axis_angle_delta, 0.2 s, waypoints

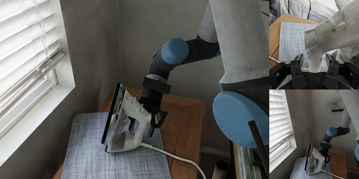R 377 -29 73, 6 85 -53, 96 9 26, 50. Camera 245 485 621, 23 -78 -58, -96 -28 0

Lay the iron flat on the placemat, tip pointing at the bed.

position: 0.1 0.1 -0.1; rotation: 0.47 0.09 0.88 0.1; gripper: 5.0
